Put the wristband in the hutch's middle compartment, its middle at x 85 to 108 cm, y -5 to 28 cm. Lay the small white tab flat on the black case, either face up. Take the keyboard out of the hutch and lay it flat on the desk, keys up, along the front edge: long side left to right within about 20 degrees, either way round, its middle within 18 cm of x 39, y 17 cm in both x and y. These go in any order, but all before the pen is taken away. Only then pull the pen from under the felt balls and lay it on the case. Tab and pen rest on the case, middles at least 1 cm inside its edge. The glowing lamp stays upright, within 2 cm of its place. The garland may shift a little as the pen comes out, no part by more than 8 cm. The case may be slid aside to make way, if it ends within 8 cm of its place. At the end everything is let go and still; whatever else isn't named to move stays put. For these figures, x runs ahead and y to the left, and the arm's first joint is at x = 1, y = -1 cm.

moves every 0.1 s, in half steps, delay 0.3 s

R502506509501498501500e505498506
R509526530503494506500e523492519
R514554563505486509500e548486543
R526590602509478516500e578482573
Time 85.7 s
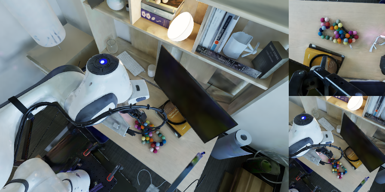C563 R491653304509600499415508552087e399585219

R536628630510470520500e603482606
R545664646510468520500e623490637
R552694651509468519500e632504664
R555718648506470516500e631524687
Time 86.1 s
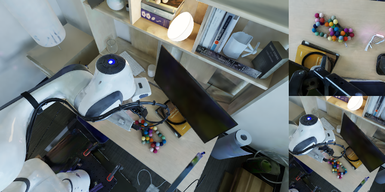C563 R491663314503600503411502545087e406584227

R555738634504470510500e624546699
R556748614500472506500e611570703
R554748589497474500500e591588699
R557736562495476491500e567600685
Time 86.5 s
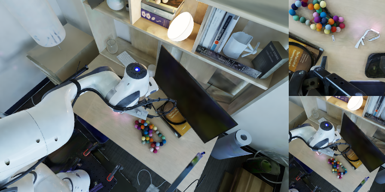C563 R496695334493600507405492531087e422586248

R556714538493478487500e547604663
R554680521494480484500e533600636
R548638510494482484500e520586604
R541588509496486487500e510562570
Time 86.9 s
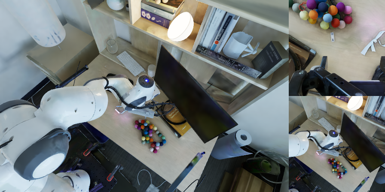C563 R501732343493600503402492520087e434597274

R532540511500490492500e503536538
R524508514503494494500
R521492514504496496500
R516488512
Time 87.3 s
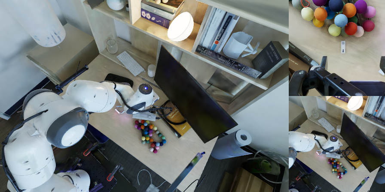C563 R504752343498600498401498514087e438607287

R511490509
R510494507
R505496506
R504498504
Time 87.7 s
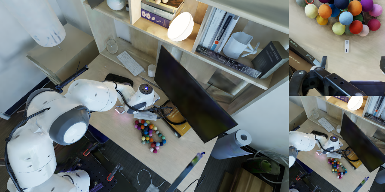C563 R506751343499600499401499513087e438608289

hold
hold
hold
hold
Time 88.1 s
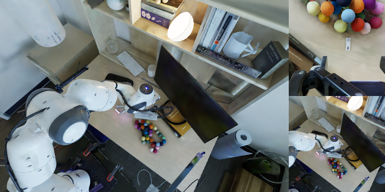C563 R507751344500600500401500512087e437608289

R500522500500500500460
R500542503500500500460
R498566504499500501460
R498580507499500501460
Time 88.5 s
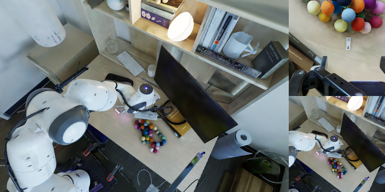C563 R507752344500600500401500512079e438610290

R500578511500500500462
R502570511501500501471
R504556510501500501481
R505544509503500503491
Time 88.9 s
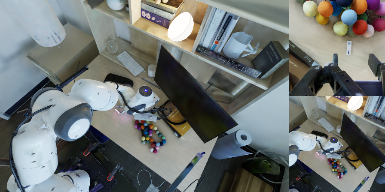C563 R506760344501600499401501512045e439613293

R504534510
R502524509
R501520510
R500520508
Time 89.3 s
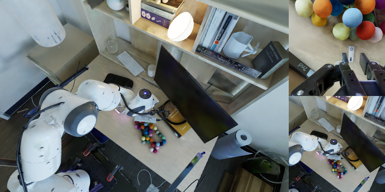C563 R506767344501600499401501511025e441619297

R500516508
R498514507
R498514507
R498512507
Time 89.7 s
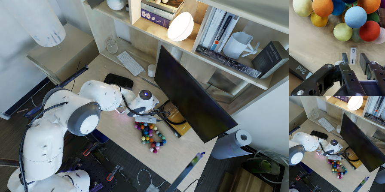C563 R507770344501600499401501511025e442621297

R498512507
R498512507
R498512507
R498510507
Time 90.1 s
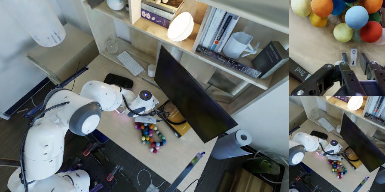C563 R507771344501600499401501511025e442621298

R498508507
R498508507
R498508507
R497506506
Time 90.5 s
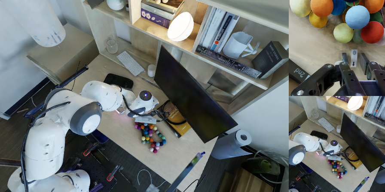C563 R507772345501600499401501511025e443622298

R497506503
R496506501
R496506501
R496506501
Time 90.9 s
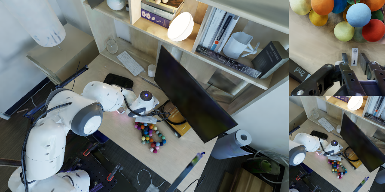C563 R507772345500600500401500512026e444622298

R496506501
R496506501
R496506501
R496506501
R496504501500500500474
R496504501500500500474
R494500500500500500477
R496498496499500499487
R497498494499500499491
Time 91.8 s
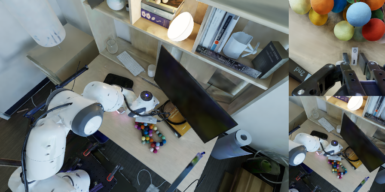C563 R507772346500600500401500511011e444622297

R497498494499500499491
R497498494499500499491
R497498494
R497498494
R497498494
R497498494
R497498494
R497498494
R497498494
R497498494
R496478496
R494458500
R484424512499498501491
R472390523499494501491
R446374547497486503491
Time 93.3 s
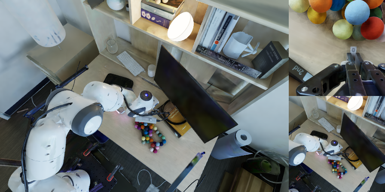C563 R507771346500600500401500511009e443621297

R424370565496480504491
R417396569496480504491
R420424563494480503491
R431448555494482503491
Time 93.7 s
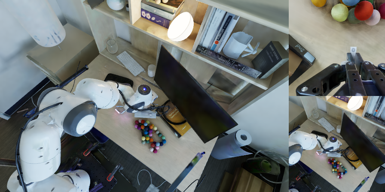C563 R503758355501600502400501503009e438616296

R456466535493486501491
R460476539493486501491
R458480546493484501491
R451482562494482503491
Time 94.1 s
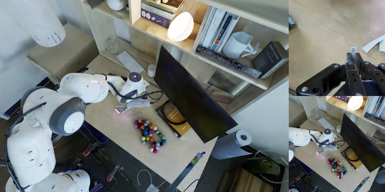C563 R490750367501600503400501490009e431611295

R460486554494486503491
R459490556493484501491
R459494559493482501491
R455496569494480500491
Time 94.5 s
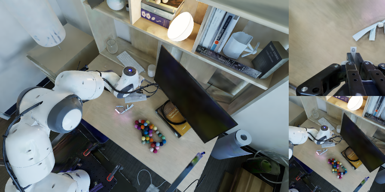C563 R483748374500600503402500482009e429612296

R464496558494484500491
R462498559493482498491
R462500562493482498491
R456500570493480498491
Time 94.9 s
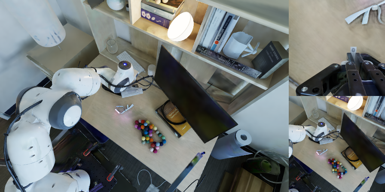C563 R475748385500600503404501472009e426615299

R466500558494484500491
R471516554494488500491
R478526544493492498491
R483532540493494498491
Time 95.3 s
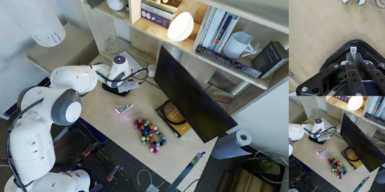C563 R467749394500600503407501464009e424619302

R484532536493494498491
R486526532493496498491
R490518528493498498491
R498508518493500498491
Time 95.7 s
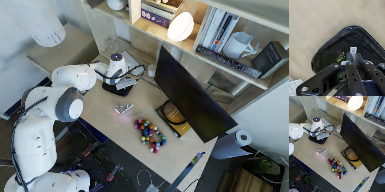C563 R463753399500600503408501460009e423623305

R501506513493502498491
R502506509494502500491
R501508507494502500491
R500510508494504500491
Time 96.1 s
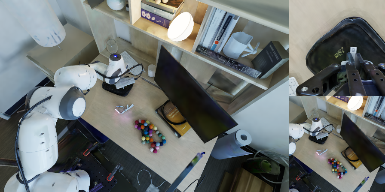C563 R461757402500600502409501458009e423627308

R500510508494504500491
R500508508494504500491
R501502507494504500491
R501498504494504500491
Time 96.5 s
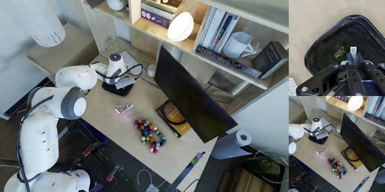C563 R461759403500600502409501458009e423629309

R503494503494504500491
R503492503494504500491
R503492500494504500491
R503492500494504500491
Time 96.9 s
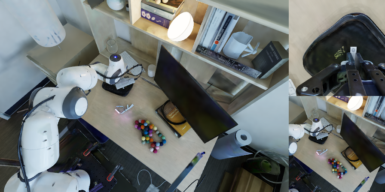C563 R460760404500600502409501458009e423631309

R504492499
R506496500
R506498500
R504502499
